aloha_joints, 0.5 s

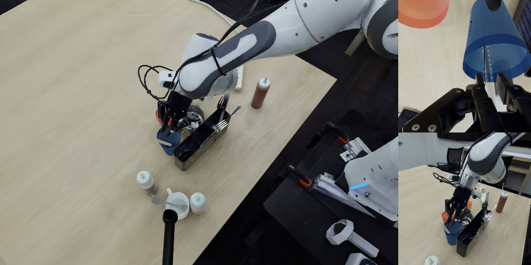R joints 0 39 31 -106 32 150 -99, 576 396 142, -4 59 -81, -100 -7 -1, 22. Camera 211 593 921, 32 -32 -89, -69 -72 0
[0.000, 0.674, 0.537, -1.851, 0.562, 2.613, -1.736, 0.25]

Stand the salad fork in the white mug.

[-0.042, 0.595, 0.539, -1.888, 0.543, 2.553, -1.718, 0.27]
